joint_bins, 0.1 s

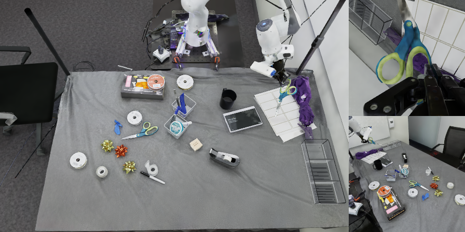R joints 50 8 -4 -135 61 175 -136, 468 397 252, 35 45 -82, -76 -39 -53, 5. Camera 1221 -157 1392, -45 1 -89, 1 100 0

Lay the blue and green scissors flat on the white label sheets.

131 131 125 130 111 126 139 0
